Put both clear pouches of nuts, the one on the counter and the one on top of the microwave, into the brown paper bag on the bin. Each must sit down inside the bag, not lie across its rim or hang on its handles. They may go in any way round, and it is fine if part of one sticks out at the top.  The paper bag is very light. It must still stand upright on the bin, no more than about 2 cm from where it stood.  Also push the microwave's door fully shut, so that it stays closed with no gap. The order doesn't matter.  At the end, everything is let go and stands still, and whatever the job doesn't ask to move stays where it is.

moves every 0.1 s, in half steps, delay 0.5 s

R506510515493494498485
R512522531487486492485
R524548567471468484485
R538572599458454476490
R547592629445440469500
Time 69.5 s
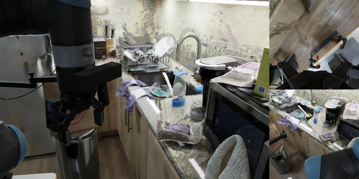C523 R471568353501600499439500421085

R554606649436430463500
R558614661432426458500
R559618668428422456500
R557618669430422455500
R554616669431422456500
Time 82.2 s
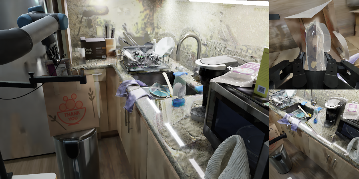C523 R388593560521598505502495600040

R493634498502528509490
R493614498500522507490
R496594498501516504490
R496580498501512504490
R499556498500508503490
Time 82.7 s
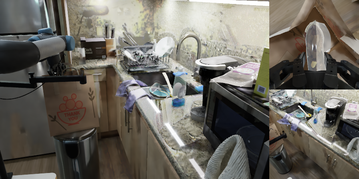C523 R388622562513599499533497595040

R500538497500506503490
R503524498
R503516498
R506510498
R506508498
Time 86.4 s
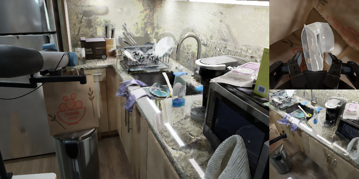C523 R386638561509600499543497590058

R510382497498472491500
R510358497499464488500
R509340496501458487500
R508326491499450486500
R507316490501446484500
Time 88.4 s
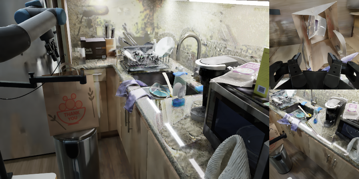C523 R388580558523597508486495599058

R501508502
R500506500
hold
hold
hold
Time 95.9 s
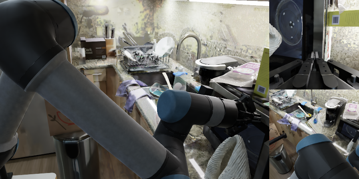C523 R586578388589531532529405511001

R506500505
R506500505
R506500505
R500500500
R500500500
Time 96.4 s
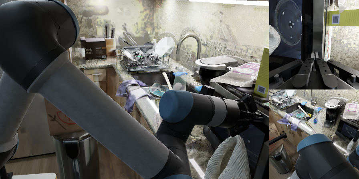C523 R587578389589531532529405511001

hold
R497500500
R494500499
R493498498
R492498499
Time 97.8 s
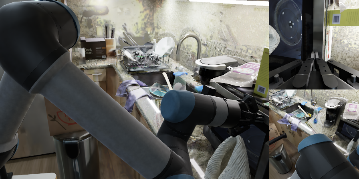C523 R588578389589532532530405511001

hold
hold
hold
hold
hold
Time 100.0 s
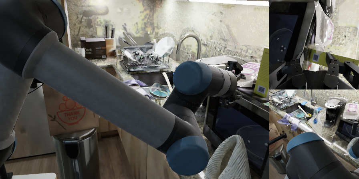C523 R582563414570534563517407532050

hold
hold
hold
hold
R508504511
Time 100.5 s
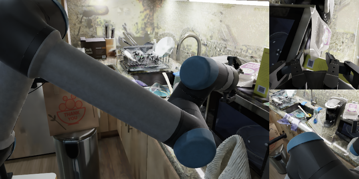C523 R582561418566534567514407534050

R518508524
R527510537
R536512543
R539512543
R540512540
R537512537
R534510532
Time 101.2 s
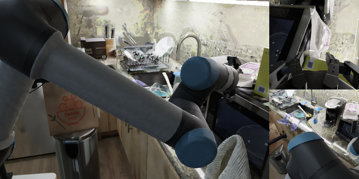C523 R583562419566534567514407534050

R531510529
R529508526
R521506519
R514504512
R509504506
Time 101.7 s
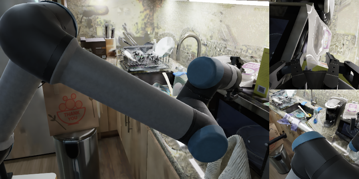C523 R588563426566534567514407534050

R504502502
hold
hold
hold
R498492501503502498460
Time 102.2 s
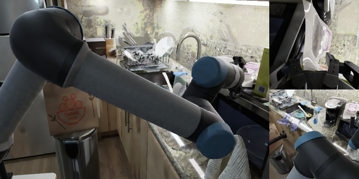C523 R592564429566534567513407534050

R495482504505500494460
R494474505508500491460
R492470506510498490490
R489466505510498490462
R488466504512498489477
R485462503512498489490
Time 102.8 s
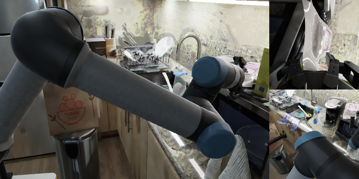C523 R592564430566534567514407533050

R484460502512500489490
R479456498513500488492
R475450496513500488493
R462438496514500485493
R452426493514500485493
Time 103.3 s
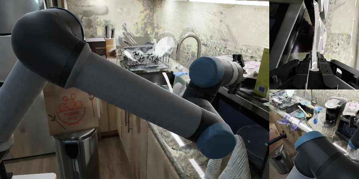C523 R591560431567527569509405529009

R431414491512498486493
R415406488512498486493
R383400489509498488493
R357394491506498491493
R325398509500494493493
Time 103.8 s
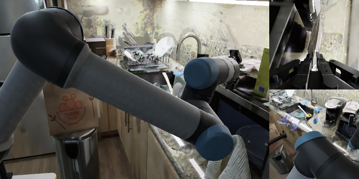C523 R588554431569519570504403522007

R301404527495490496493
R287418554487486499493
R277432579482480503493
R278448603476476505493
R281460618473474507493
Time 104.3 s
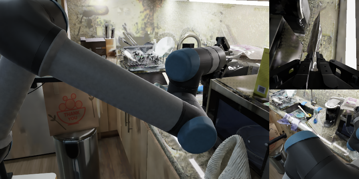C523 R572540430569511571499401517007

R287470632469472508493
R290478639467470509493
R293484644465468510493
R296488647465468510493
R298490651465468510493
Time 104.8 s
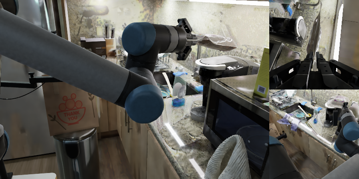C523 R545531439564517575499403524007

R299490652463468510493
R300490654463466510493
R303488654463466510493
R303488654464466509493
R303488654465466510493
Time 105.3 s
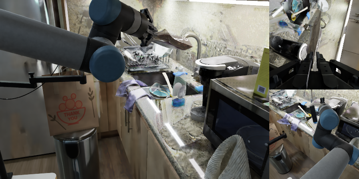C523 R514529460550534580500408540007

R302488653465466510493
R303490651465466510493
R302490650465468510493
R302490650465468510493
R302490650464468512493
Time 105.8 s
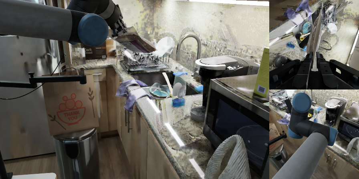C523 R485529484533553578498418557007

R301492648464468512493
R301492648464468512493
R300494647464468512493
R300494647464468512493
R302496645464468512493
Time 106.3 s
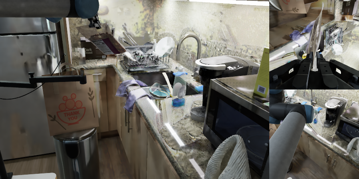C523 R453528510515570570491431571007

R316498635465470510493
R329500625467472509493
R363500598476478508493
R392500576482482506493
R429498549488488504493
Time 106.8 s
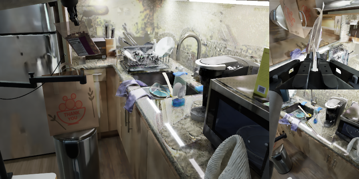C523 R424528533499583556482445582007

R458498528494492502493
R478496514
R489496505
R495496504
R497496502
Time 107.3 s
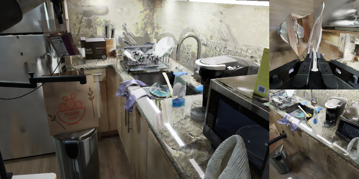C523 R403528548490590543474456586007

R498496501
hold
hold
hold
hold
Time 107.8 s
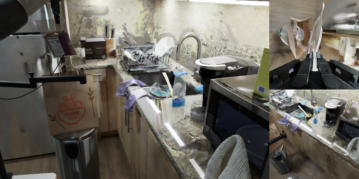C523 R399529551488590541473457586007

R496522505494500499493
R493544508489500495493
R486592515479500491493
R483632520471502487493
R482664526467504485493
R482684530467508482493
R483694535469514481493
R487700539473518480493
R488704544476526481493
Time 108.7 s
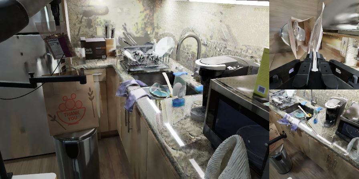C523 R398535552490593536471462588007

R488704548479532481493
R485706548481538481493
R483706547483544480493
R483696537489544481493
R481686529494544482493
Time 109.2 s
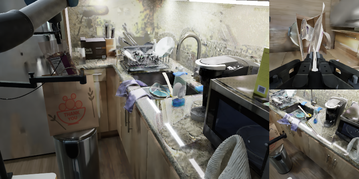C523 R396559557499597523473478594007

R484664519500538483493
R485648511504534485494
R488626504506528488494
R490608497507522490494
R492590496507518490494
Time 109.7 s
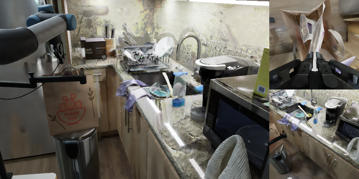C523 R393589564512599512491489599007

R494576495506514491494
R495554494504510492494
R498538494502506496494
R501524494
R501516494
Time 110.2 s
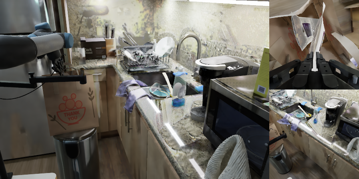C523 R391610566521597512506486599007

R502510496
R502508496
R502506496
R502504499
hold
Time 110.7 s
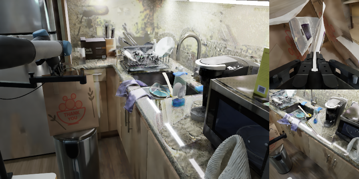C523 R390617565524596514511483598007

hold
hold
R501500502500500500524
R501500504500500500524
R501500504500500500524
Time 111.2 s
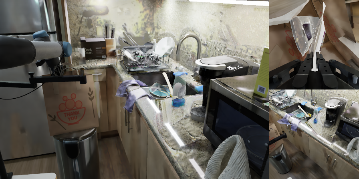C523 R390618565524596513511484598007

R501500504500500500524
R501500502500500500515
hold
R502488499498498501500
R502476499497496502500
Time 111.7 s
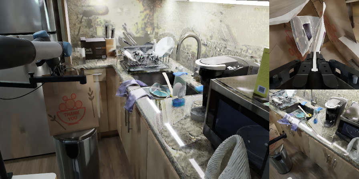C523 R390618565524596513511484598015

R504458499496492505500
R506446498496488505500
R509428496496484508500
R511410495496482508500
R513386491497476510500
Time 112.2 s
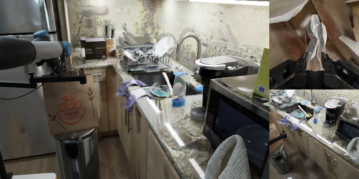C523 R390618565524596513511484598030

R515366489497472512500
R517342483501468514500
R518324477502462516500
R519316471505462516500
R517316465507462517500
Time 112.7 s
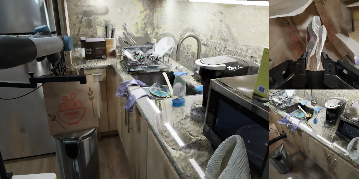C523 R391611565521597511505487599030

R514342468508468514500
R510368470509474513500
R507406480507482510500
R505438486505488506500
R504460492504494502500
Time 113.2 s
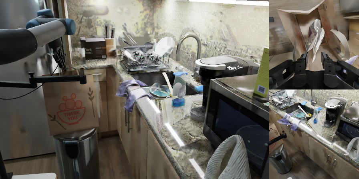C523 R393587562511598514487488598030

R504474495
R502480496
R502484496
R502488496
R500492497
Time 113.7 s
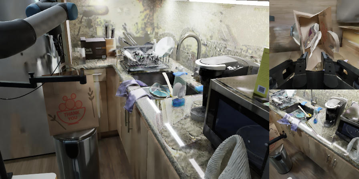C523 R395573559504598517477484596030

hold
hold
hold
R500504500
R501504502
